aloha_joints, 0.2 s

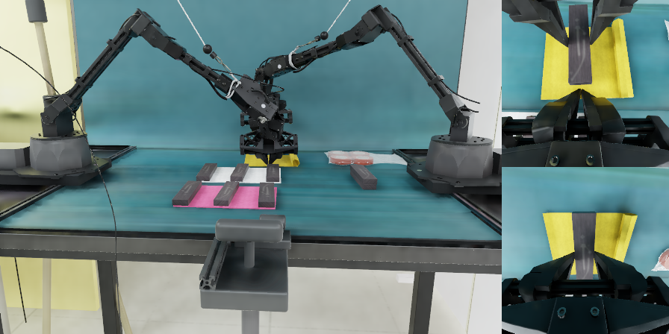R joints -30 39 -21 0 74 56, 255 -26 46, -2 -5 -100, 7 -100 5, 32. L joints 3 44 -10 52 64 -117, 174 -31 15, 71 1 -70, 3 -100 2, 0. Camera -936 -62 265, 97 7 -23, 7 -100 0
[0.051, 0.763, -0.170, 0.914, 1.121, -2.038, 0.00, -0.526, 0.686, -0.363, 0.000, 1.292, 0.974, 0.47]

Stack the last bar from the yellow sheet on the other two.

[0.056, 0.773, -0.172, 0.900, 1.127, -2.027, 0.00, -0.595, 0.452, -0.004, 0.001, 1.134, 0.912, 0.23]
